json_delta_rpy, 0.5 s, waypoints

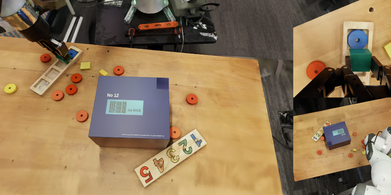R 422 -314 43, -9 17 -98, 50 86 10, 33. Camera 847 -32 556, -45 1 -89, 2 100 1

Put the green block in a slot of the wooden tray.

{"arm": {"position": {"x": 15.8, "y": -7.3, "z": 3.5}, "rotation": {"roll": 0.2, "pitch": -1.2, "yaw": -0.5}, "grip": 0.00}}
